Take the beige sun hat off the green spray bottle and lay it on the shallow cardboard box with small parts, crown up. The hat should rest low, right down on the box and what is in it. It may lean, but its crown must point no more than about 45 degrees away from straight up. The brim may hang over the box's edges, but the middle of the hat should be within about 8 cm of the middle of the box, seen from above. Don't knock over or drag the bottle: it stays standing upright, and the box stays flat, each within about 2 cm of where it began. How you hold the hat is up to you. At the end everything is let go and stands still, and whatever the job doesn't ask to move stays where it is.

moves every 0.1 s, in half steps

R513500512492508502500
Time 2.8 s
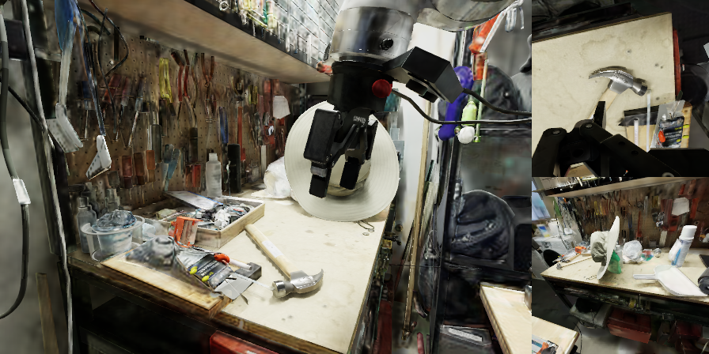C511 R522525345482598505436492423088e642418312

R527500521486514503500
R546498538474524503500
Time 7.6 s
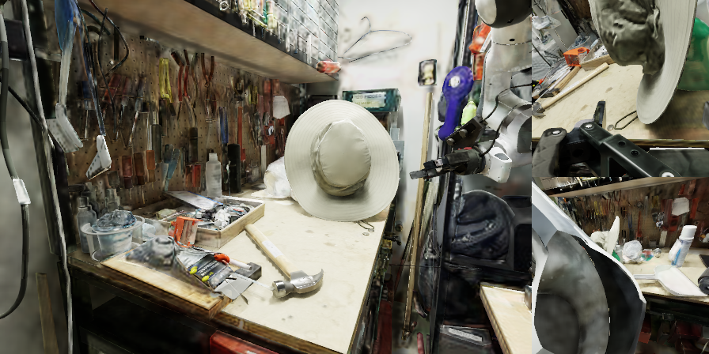C511 R602533445402519499508545589088e618438378

R493494534493502506500
R494494532493502504500
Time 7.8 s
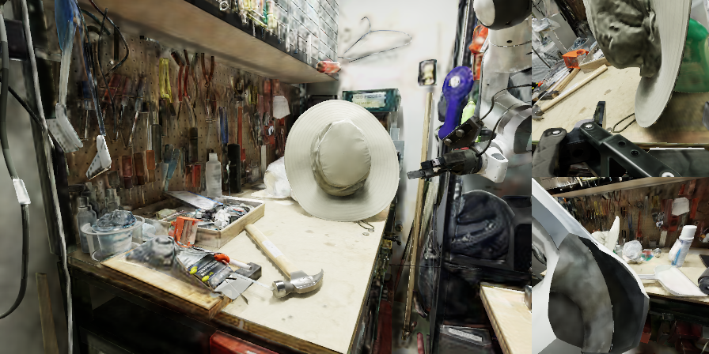C511 R601533447402519499508546588088e618439378

R496496531493502504500
R496496531493502504500
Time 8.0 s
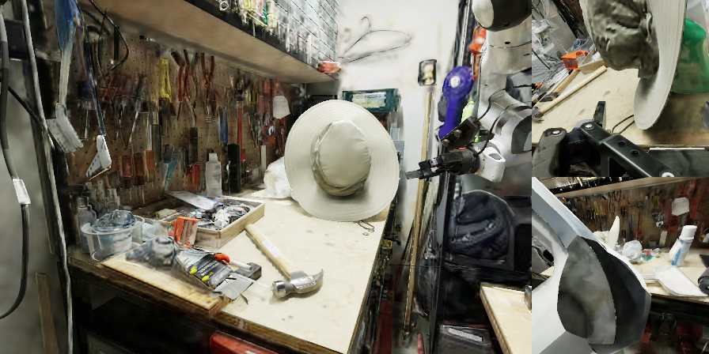C511 R601533448402519499508547588088e618440379

R498496529495502503500
R501496524495502503500
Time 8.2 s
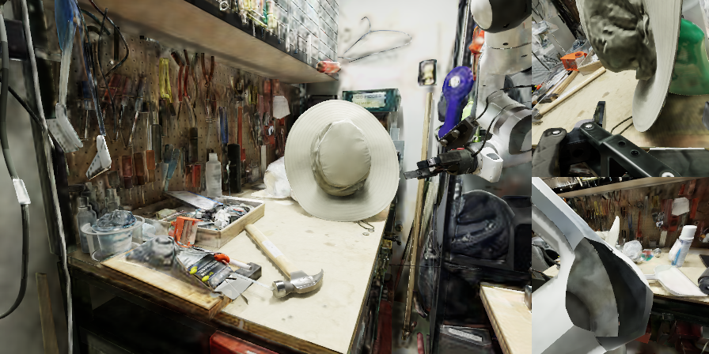C511 R600533449402518499508547588088e618440379

R502494520
R504494520
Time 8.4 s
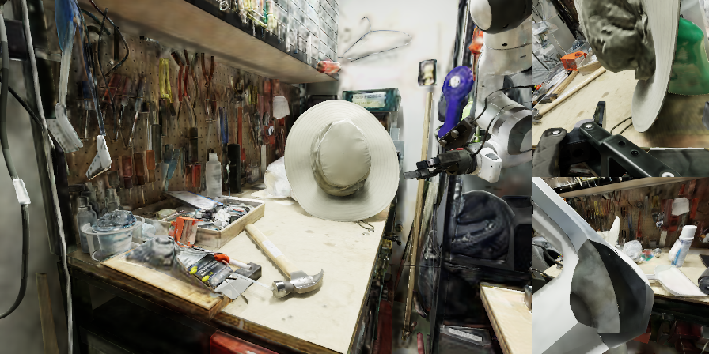C511 R600534449402519499508548588088e618440379

R506492517
R506492517
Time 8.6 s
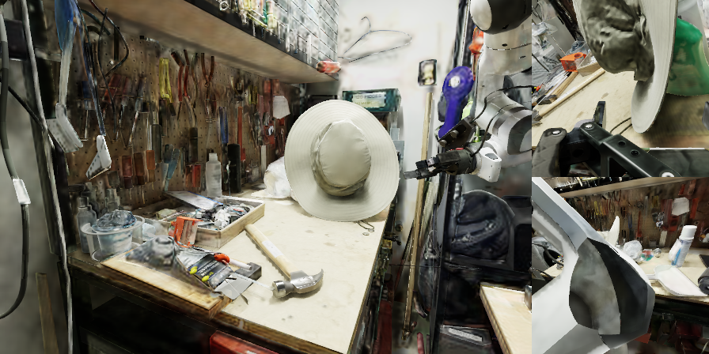C511 R600533450402518499508548587088e618440380

R505494513
R502494508
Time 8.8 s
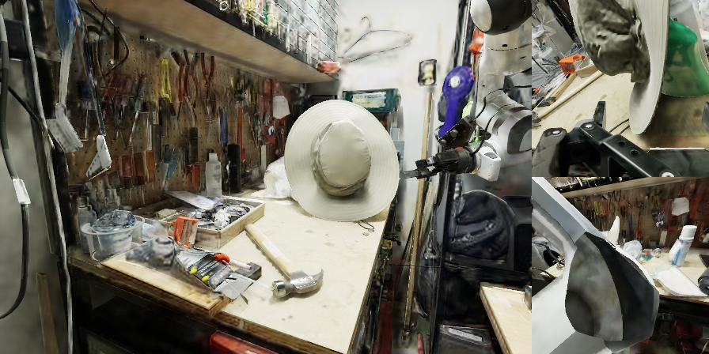C511 R601533451402518500509549587088e618441380

R500496502
hold
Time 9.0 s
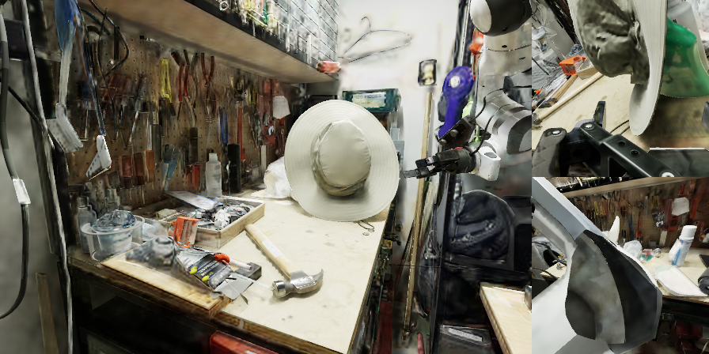C511 R601533451402518500508549587088e618441380

hold
hold
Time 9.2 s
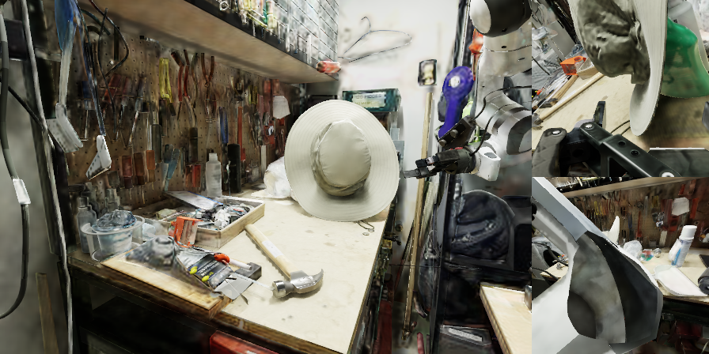C511 R601533451401517499508549587088e618441380

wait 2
R486502503
R472506504
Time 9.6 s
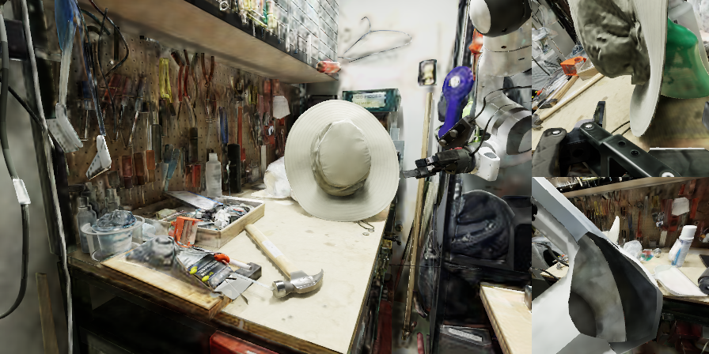C511 R600533451401517499508549587088e618441380

R458510504500500500480
R452512504500500498480
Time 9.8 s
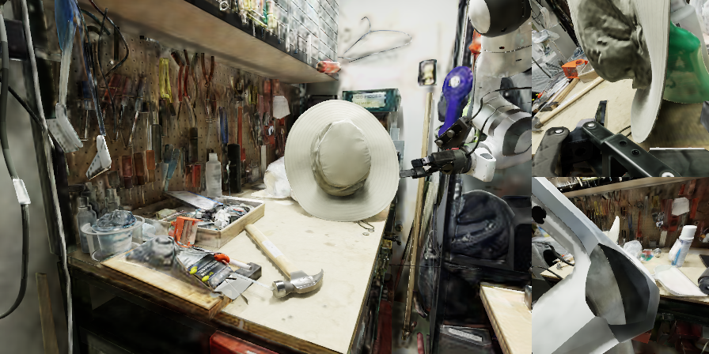C511 R597532452401515499506549587081e618441381

R462514504501500496482
R464516503501502496471
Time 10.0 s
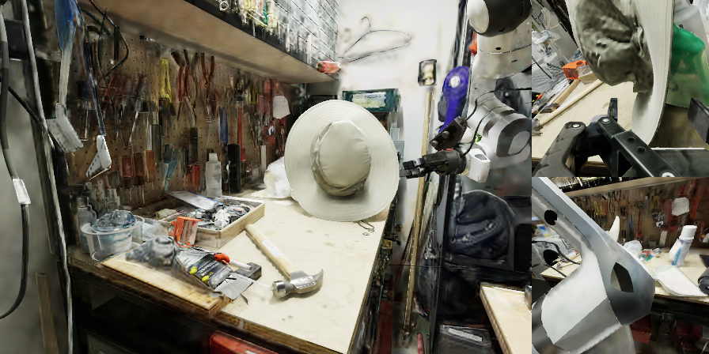C511 R594533452401515498506549587068e617442381

R470516504501502496479
R472516502501504496480
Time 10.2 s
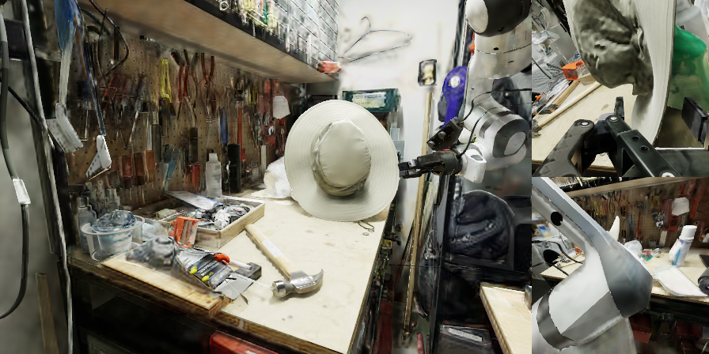C511 R592533452401514498505549587053e616442380

R474516501499504494490
R482514500499504494500
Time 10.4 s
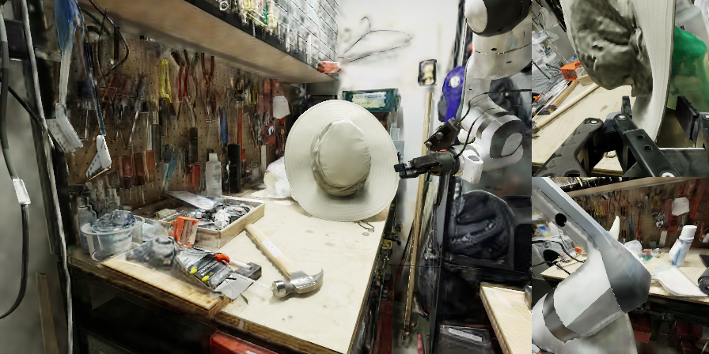C511 R591534453401515498505549587047e616442380

R481514498499504494487
R481512498501504496486
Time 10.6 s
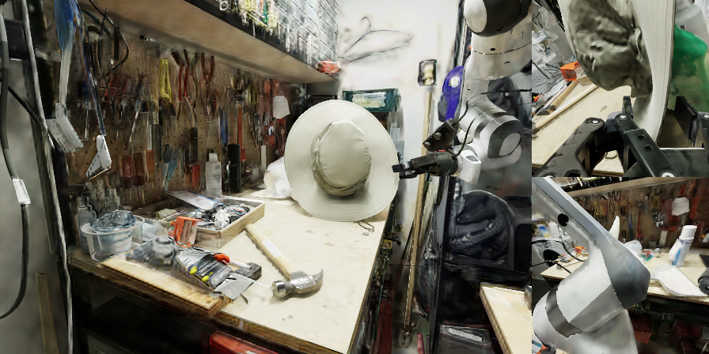C511 R590534453401515498505549587040e615442380

R479514498501504496489
R479514496
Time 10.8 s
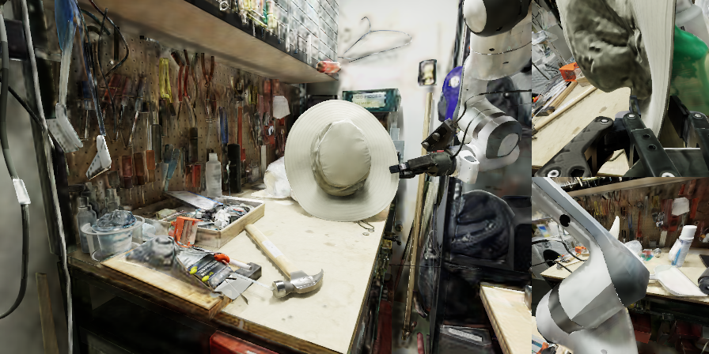C511 R589534453401515498505549587033e615442380

R485512495501504494467
R489512494499504494467
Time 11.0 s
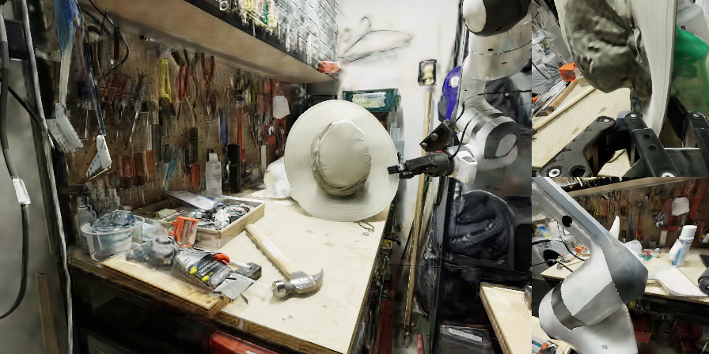C511 R588534453401515498505549587026e615442380

R493510495499504496469
R495508495499504496479
